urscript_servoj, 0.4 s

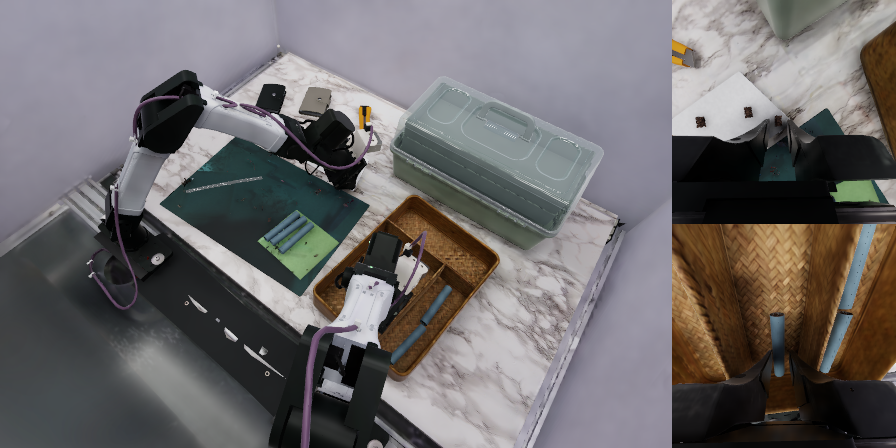R joints 19 75 32 -31 12 22, 200 -256 22, 32 -11 -94, -9 -99 8, 25. L joints -34 128 87 -5 -1 -2, 460 8 27, 59 -36 -72, -52 -85 0, 26. Camera -58 -349 831, 41 32 -85, 62 -79 0
servoj([0.3330, 1.3048, 0.5500, -0.5397, 0.2154, 0.3831]) # right
rq_move(177) # right
servoj([-0.5901, 2.2268, 1.5132, -0.0860, -0.0199, -0.0342]) # left
rq_move(175) # left

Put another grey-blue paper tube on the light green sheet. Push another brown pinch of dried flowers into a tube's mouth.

servoj([0.3298, 1.3049, 0.5522, -0.5435, 0.2066, 0.3826]) # right
rq_move(219) # right
servoj([-0.5896, 2.2244, 1.5080, -0.0848, -0.0195, -0.0338]) # left
rq_move(217) # left
